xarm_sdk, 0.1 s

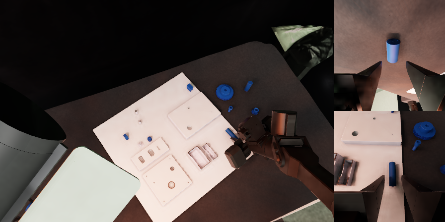R 304 -301 36, 60 19 -78, 30 -95 0, 30. L 322 345 80, -24 -24 -94, 69 -72 0, 44. Camera 151 -6 778, 39 -14 -91, -36 -93 -1
right.set_servo_cartesian([304.3, -300.9, 35.5, 179.9, -38.6, 17.5])
right.set_gripper_position(301)
left.set_servo_cartesian([321.6, 345.0, 79.9, 179.8, 19.9, 43.6])
left.set_gripper_position(439)

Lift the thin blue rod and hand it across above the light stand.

right.set_servo_cartesian([304.1, -300.3, 28.6, 180.0, -38.4, 17.4])
left.set_servo_cartesian([321.5, 345.0, 80.0, 179.8, 19.9, 43.6])
left.set_gripper_position(449)
